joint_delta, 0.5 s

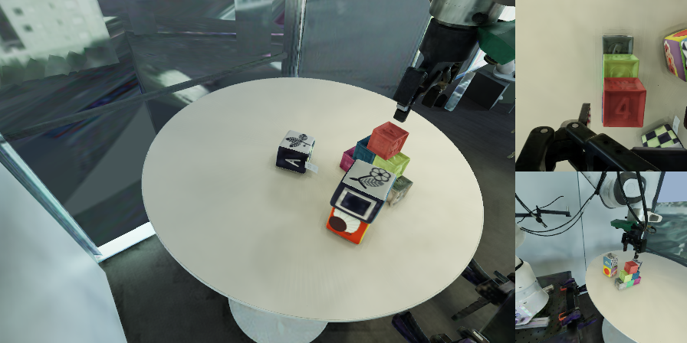R joints -2 -1 -4 -129 0 128 -5, 524 -50 227, 1 0 -100, -2 100 0, 87. Camera 319 455 523, 58 -39 -71, -56 -83 0

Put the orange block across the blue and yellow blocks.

R500489500498493483507501
